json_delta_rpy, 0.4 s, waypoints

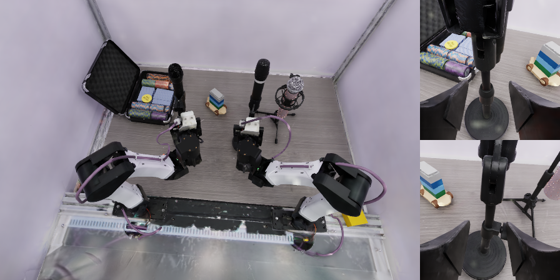R 307 -93 161, 99 -11 -5, -10 -99 12, 52. L 307 161 169, 95 32 -2, 32 -95 1, 59. Camera -165 33 912, 47 2 -88, 7 -100 1

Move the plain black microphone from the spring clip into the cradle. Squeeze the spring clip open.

{"right": {"position": {"x": -36.3, "y": 21.1, "z": 25.5}, "rotation": {"roll": 3.2, "pitch": -1.7, "yaw": 11.1}}, "left": {"position": {"x": -39.6, "y": -0.9, "z": 54.8}, "rotation": {"roll": -0.6, "pitch": -0.7, "yaw": -6.9}, "grip": 0.70}}
